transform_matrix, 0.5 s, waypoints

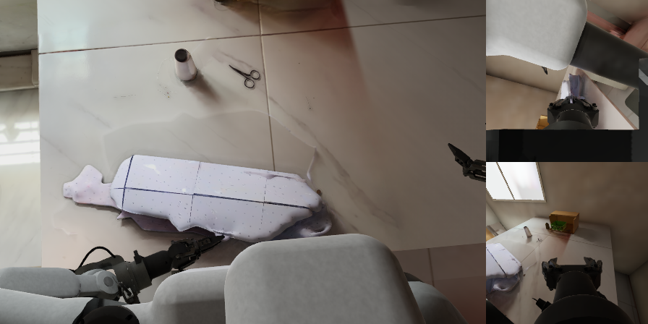R 293 -448 219, 74 33 -59, 39 -92 -2, 89. L 142 66 62, 29 -93 -21, -36 10 -93, 9. Camera 113 19 1175, 17 -2 -98, -9 -100 0
right matrix: 0.554 0.390 0.736 0.293 0.215 -0.921 0.325 -0.448 0.804 -0.022 -0.594 0.219; gripper: 0.089
left matrix: -0.887 -0.362 0.287 0.142 -0.341 0.096 -0.935 0.066 0.310 -0.927 -0.209 0.062; gripper: 0.009

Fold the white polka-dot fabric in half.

left matrix: -0.889 -0.362 0.280 0.140 -0.337 0.104 -0.936 0.066 0.310 -0.926 -0.214 0.059; gripper: 0.000
